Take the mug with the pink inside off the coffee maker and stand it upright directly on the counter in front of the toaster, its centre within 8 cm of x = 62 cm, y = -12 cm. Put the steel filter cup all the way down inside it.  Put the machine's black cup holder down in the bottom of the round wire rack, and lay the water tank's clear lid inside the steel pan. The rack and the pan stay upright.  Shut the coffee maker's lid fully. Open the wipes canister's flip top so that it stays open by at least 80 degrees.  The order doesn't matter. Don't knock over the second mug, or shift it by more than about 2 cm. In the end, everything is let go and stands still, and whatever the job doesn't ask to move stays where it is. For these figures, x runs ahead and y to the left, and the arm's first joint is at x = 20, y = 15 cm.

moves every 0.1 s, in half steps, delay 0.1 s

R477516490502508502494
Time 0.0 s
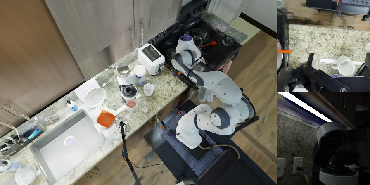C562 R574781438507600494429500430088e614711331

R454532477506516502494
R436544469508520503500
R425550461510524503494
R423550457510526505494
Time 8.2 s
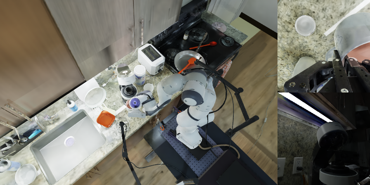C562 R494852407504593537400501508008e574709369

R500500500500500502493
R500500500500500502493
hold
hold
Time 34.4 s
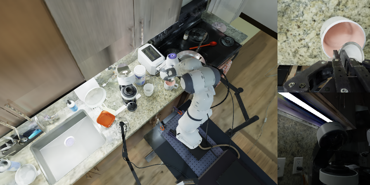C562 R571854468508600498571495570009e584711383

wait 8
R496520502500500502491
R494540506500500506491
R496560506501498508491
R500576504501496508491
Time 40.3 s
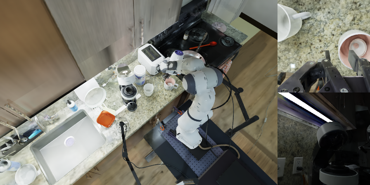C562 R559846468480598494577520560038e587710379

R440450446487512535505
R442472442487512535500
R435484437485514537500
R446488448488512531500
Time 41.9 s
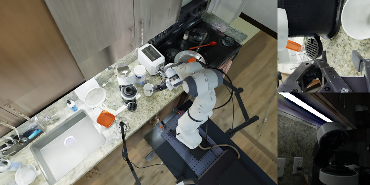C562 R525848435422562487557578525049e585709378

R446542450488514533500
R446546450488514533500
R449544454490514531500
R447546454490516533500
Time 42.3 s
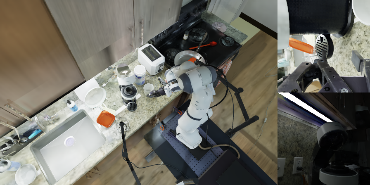C562 R516855425412546489544589515049e579714388

R449546456490516533500
R453544459490516531500
R468534476494512523500
R473530484495512520500
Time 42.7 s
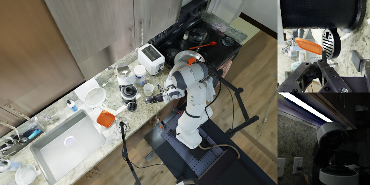C562 R509861416406533492532594507049e572721397

R475522492495512518500
R474518496497510518500
R476518498497510516500
R480516501499508514500
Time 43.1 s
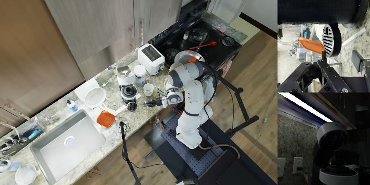C562 R506864412404526494526596503049e569727403

R482514503499508512500
R484512505499508512500
R484510505499508512500
R486510505499508510500
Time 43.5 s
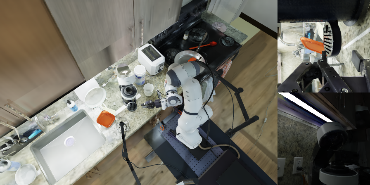C562 R504866410403522495522598501049e567731407

R488510507501508510500
R491506511501506508500
R493504513502506506500
R495500516502506504500
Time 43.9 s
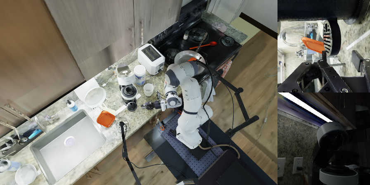C562 R502868409402519496519598499049e566734410

R497498516502506504500
R497498514502506504500
R497498514502506504500
R499498512
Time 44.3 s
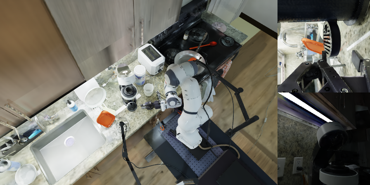C562 R502867409402519498519598499049e566735410

R499500508
hold
hold
hold
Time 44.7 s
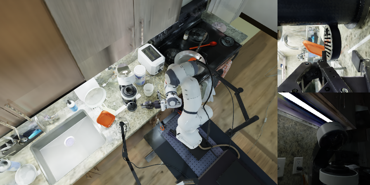C562 R502867411402517500517598500049e567735411

hold
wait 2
R480506499
R462512499
R456516497
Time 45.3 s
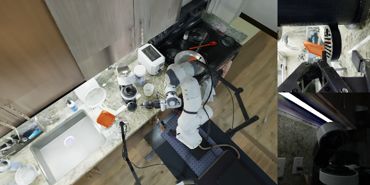C562 R501867411401517500517599500049e566736411

R455518493
R461518493
R468518494500496496500
R476516496500496494500
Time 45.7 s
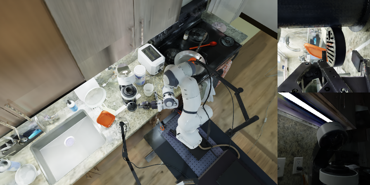C562 R494868411401515501515599499049e564737411

R480516495500496494500
R482514495500496494500
R482514495500496494500
R480514495499496492500
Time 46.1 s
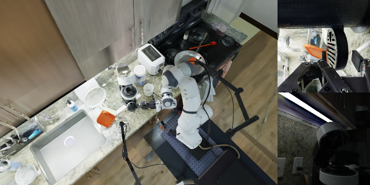C562 R491868411401514500514599500049e562738411

R482514495499496492500
R486512495499496492500
R492512495499498492500
R498512496498498494500
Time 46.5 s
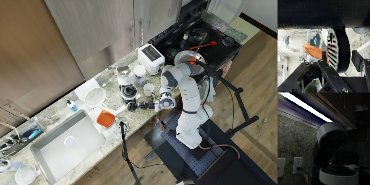C562 R489868411401515500515599500049e561739411

R500512496498498494500
R500512496498498494500
R500510496498498494500
R500508496498498494500
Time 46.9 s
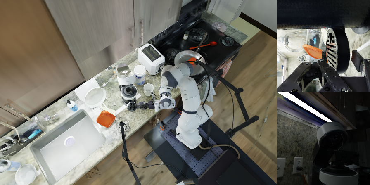C562 R489869411401516500516599500049e561739411

R498506496
hold
hold
hold
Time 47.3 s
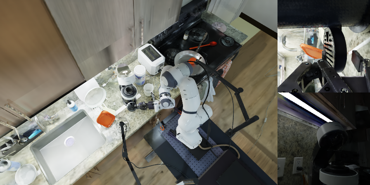C562 R488870410402517499517598500049e560739410

R502496502
R502496502
R502496502
R502496502
R502496502
R502496502
R502496502502500500460
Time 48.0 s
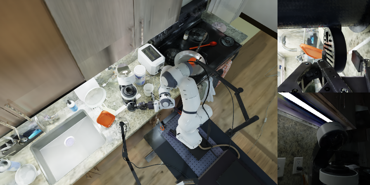C562 R488870410402517499517598499049e560738410

R502496502502500500460
R504498500500500500460
R504498500500500500465
R504500498500500500475
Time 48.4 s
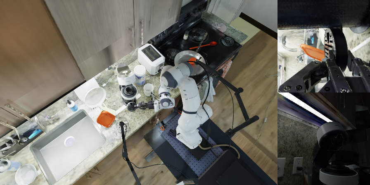C562 R488870411402517499517598500025e560738410

R504500498500500500475
R504500498500500500475
R504500498
R504500498
R504500498
R504500498
R507498485
R512498471
R515496457
R520496442
R523482428
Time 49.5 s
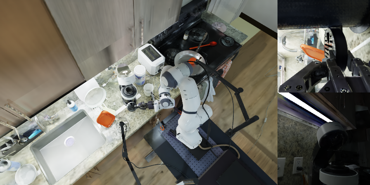C562 R488870410402517500517598499025e560737409

R528470414
R527438406498488496490
R513410425494482494477
R494386442489470491478
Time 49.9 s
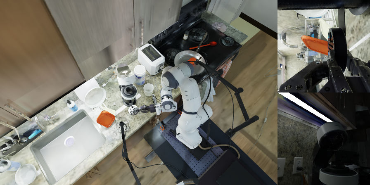C562 R492867400402519498519598497022e562733406

R480368451485460489478
R470378446483458483490
R463396436482458479490
R465436432486466479490
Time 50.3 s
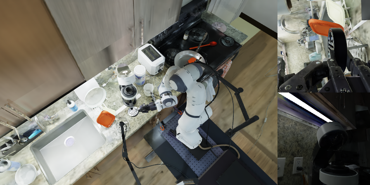C562 R490851392406525477527596491022e569718390

R469468438491474483490
R476492450493482486490
R481504459493486490490
R482508469495490492490
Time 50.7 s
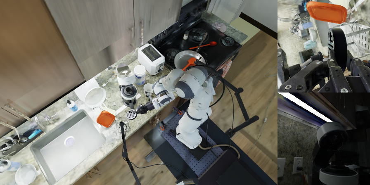C562 R487847385411532468536593490022e571713380

R480506475496490494490
R478504476496490494490
R474502476496490494490
R472502478496490494490
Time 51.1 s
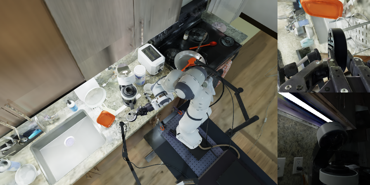C562 R487849381413534465540591489022e571712379

R473500484498490496490
R473496490500492498490
R476494496500494500490
R478494496500494502490
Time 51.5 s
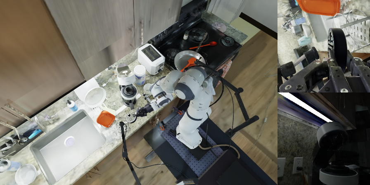C562 R487850380414536464542590489022e570712378

R478494498500494502490
R478494498500494502490
R480494497
R486498499
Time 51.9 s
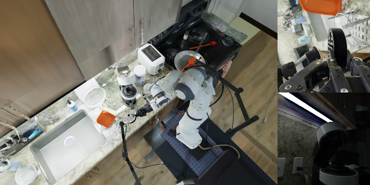C562 R485849380414535463542590490022e570712378

R494502498
R500504500
R502506500
R502506500
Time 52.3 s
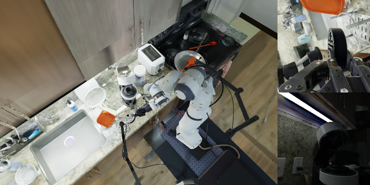C562 R484848379415535461542590490022e570712378

R500504502
R500502502
hold
hold
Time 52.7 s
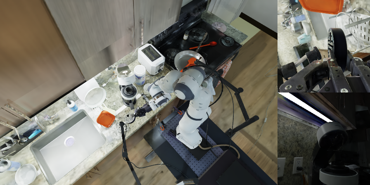C562 R484849379415535461542590490022e569713379

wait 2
R481508485502502498490
R462516469504502494490
R445524454505502492490
R434530443505502488490
R436536452511502479490
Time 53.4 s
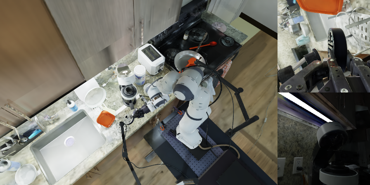C562 R478851375416539462545589490022e566713377

R442542468514502473490
R447544484516502467490
R449542494515504463490
R456540499514504467490
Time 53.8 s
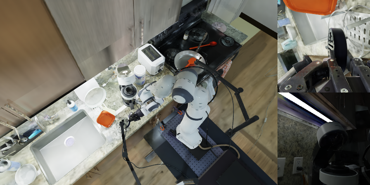C562 R471857371424555465559581498022e561715375

R462538499512504471490
R474532498507504479490
R482532497505504484490
R486530499503504486490
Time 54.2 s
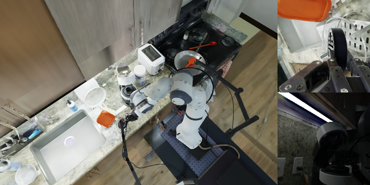C562 R467861372431565469568573502022e557716374

R488528499503504486490
R490522495503504488490
R489520491503502490490
R489518491503502490490
